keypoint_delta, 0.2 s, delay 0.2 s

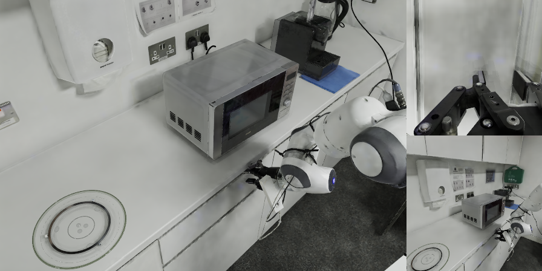R 167 941 835, -67 53 53, -42 -85 33, 42. Camera 862, 0 66 75, 100 0 0

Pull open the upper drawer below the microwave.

R504515498497496500501504497
